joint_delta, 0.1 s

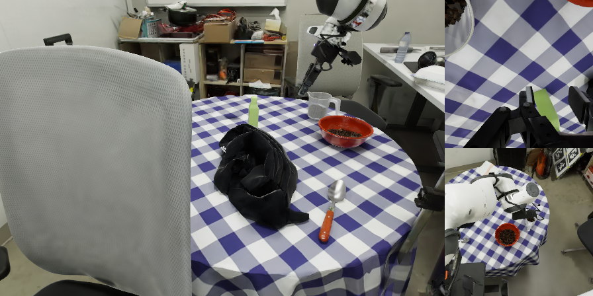R joints -60 58 14 -81 19 136 -75, 532 -487 132, 34 27 -90, -20 96 21, 43. Camera 401 402 439, 37 -77 -52, -90 -43 -1

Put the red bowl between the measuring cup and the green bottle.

R523485451506471440575501
